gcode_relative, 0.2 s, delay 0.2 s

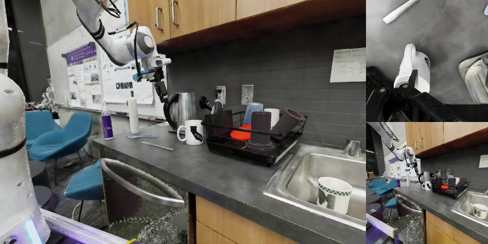R 599 -97 319, 14 -22 -97, 79 61 -2, 88. Camera -178 -491 394, 91 36 -19, 36 -93 -3

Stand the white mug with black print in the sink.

G91 G1 X10.5 Y-24.8 Z-7.5 A0.1 B0.2 C-2.2 S88.6
